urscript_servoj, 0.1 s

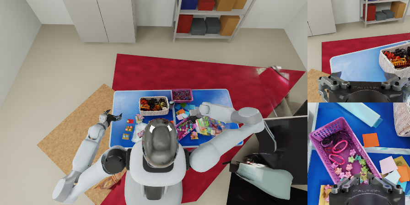R joints 49 33 -122 99 36 -6 -35, 381 -283 106, 1 27 -96, 100 9 4, 17. L joints 102 -39 -54 -126 -51 32 2, 417 316 242, 77 -24 -59, -30 -95 -1, 101. Camera -117 35 1432, 46 -2 -89, 0 -100 2
servoj([0.8619, 0.5795, -2.1293, 1.7221, 0.6346, -0.0987, -0.6049]) # right
rq_move(212) # right
servoj([1.7741, -0.6783, -0.9369, -2.2075, -0.8918, 0.5629, 0.0365]) # left
rq_move(0) # left

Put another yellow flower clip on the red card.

servoj([0.8316, 0.6306, -2.0946, 1.7396, 0.6761, -0.1345, -0.5816]) # right
rq_move(248) # right
